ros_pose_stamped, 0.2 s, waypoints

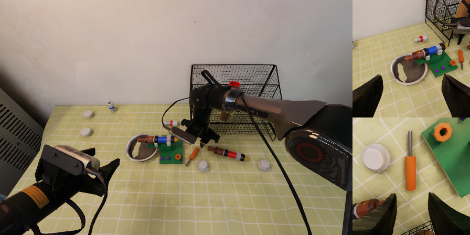R 343 -46 70, 0 1 -100, 57 82 1, 38. L 202 216 209, 82 -30 -49, -38 -92 -6, 70. Camera 20 22 548, 69 2 -73, 1 -100 -2
right_pose: {position: {x: 0.3432, y: -0.0465, z: 0.0702}, orientation: {x: -0.297, y: -0.955, z: -0.005, w: 0.001}}
right_gripper: {position: 0.0376}
left_pose: {position: {x: 0.2019, y: 0.2160, z: 0.2088}, orientation: {x: 0.844, y: -0.180, z: 0.500, w: 0.074}}
left_gripper: {position: 0.0698}

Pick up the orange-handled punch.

right_pose: {position: {x: 0.3413, y: -0.0457, z: 0.0454}, orientation: {x: -0.297, y: -0.955, z: -0.001, w: 0.000}}
right_gripper: {position: 0.0373}
left_pose: {position: {x: 0.2019, y: 0.2160, z: 0.2086}, orientation: {x: 0.844, y: -0.180, z: 0.500, w: 0.074}}
left_gripper: {position: 0.0701}
